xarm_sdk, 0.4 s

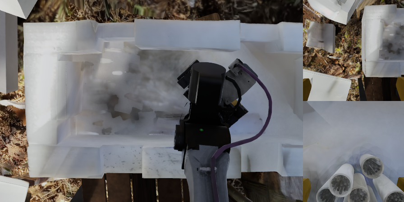R 392 -225 39, 31 -28 -91, -71 -71 -2, 92. L 275 200 389, 48 2 -88, 1 -100 -1, 93. Camera 442 -113 869, -10 3 -99, 0 -100 -3
right.set_servo_cartesian([391.6, -224.7, 38.6, -178.6, -24.6, -45.5])
right.set_gripper_position(845)
left.set_servo_cartesian([275.0, 200.3, 389.1, -179.1, -28.7, 0.2])
left.set_gripper_position(850)

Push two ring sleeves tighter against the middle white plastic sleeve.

right.set_servo_cartesian([381.9, -224.0, 17.3, -180.0, -23.4, -46.0])
right.set_gripper_position(850)
left.set_servo_cartesian([274.8, 200.5, 389.2, -179.1, -28.7, 0.2])
